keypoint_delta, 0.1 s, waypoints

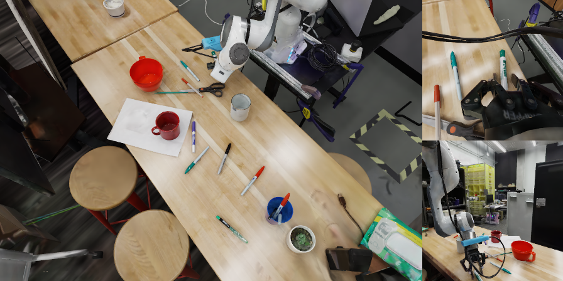R 35 949 866, -18 81 57, 96 0 29, 46. Camera 962, 0 89 46, 100 0 0

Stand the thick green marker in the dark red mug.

R499499500541502512463502488
